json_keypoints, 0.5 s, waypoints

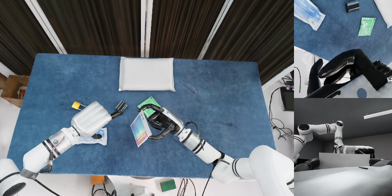R 365 24 258, -32 75 57, 92 39 -1, 89, tips -22 76 136, -30 151 143, -33 83 89, -45 83 72, -61 80 64. L 369 150 220, 2 -41 -91, 68 -66 31, 97, tips 4 72 140, 14 156 144, 23 84 90, 37 81 75, 53 79 68. Camera 199 32 885, 39 -1 -92, 4 -100 3
{"right": {"points": [403.9, -66.5, 189.1, 315.2, 2.4, 258.1, 415.7, 45.6, 257.5], "thumb": [-22.2, 76.2, 136.1], "index": [-29.9, 151.3, 142.9], "middle": [-32.6, 83.1, 88.7], "ring": [-45.2, 83.5, 72.1], "little": [-61.3, 80.1, 63.9]}, "left": {"points": [366.9, 199.1, 329.2, 408.6, 111.5, 237.6, 329.3, 188.9, 201.6], "thumb": [4.4, 72.0, 140.1], "index": [14.3, 155.7, 144.1], "middle": [23.2, 84.0, 89.7], "ring": [37.1, 81.0, 75.4], "little": [53.4, 78.8, 68.2]}}

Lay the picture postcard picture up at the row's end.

{"right": {"points": [400.5, -72.0, 179.0, 363.8, 25.5, 246.7, 428.2, 29.0, 245.8], "thumb": [-22.2, 76.1, 136.2], "index": [-29.9, 151.2, 142.9]}, "left": {"points": [391.8, 208.2, 287.3, 435.4, 94.7, 228.9, 325.3, 136.6, 194.4], "thumb": [4.4, 72.8, 139.7]}}
